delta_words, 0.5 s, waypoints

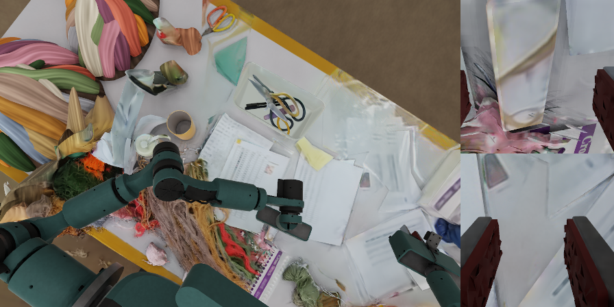R 484 743 -135, 23 87 43, 88 0 -48, 24. L 158 904 -137, 7 98 -19, 90 -14 -40, 46. Camera 972, 0 99 11, 100 0 0

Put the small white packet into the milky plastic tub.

R close 2 L right 1 down 37 cw 1
